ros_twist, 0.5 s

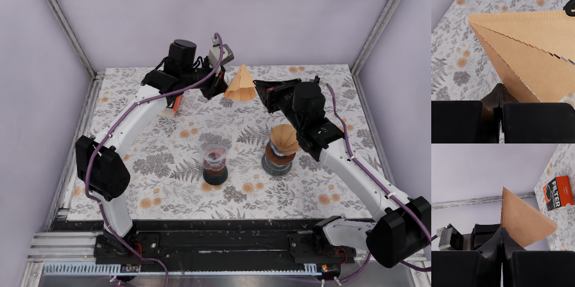R 376 -101 341, 92 35 -17, -15 -6 -99, 0. L 410 -12 286, 38 -82 -42, -91 -42 0, 0. Camera -181 9 953, 51 2 -86, 0 -100 -2

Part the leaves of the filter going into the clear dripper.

right_twist: {linear: {x: -0.008, y: 0.005, z: 0.001}, angular: {x: -0.19, y: -0.05, z: 0.05}}
right_gripper: {position: 0.000}
left_twist: {linear: {x: -0.032, y: 0.080, z: 0.042}, angular: {x: -0.01, y: -0.01, z: 0.02}}
left_gripper: {position: 0.040}
